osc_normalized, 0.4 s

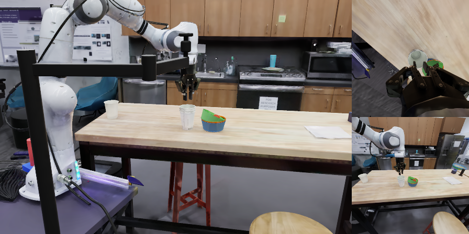R 507 -324 158, 0 0 -100, 85 -53 0, 29. Camera -766 -809 481, 88 38 -29, 40 -92 0

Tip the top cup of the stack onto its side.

[0.009, 0.002, -0.179, 0.000, 0.000, 0.000, 0.32]
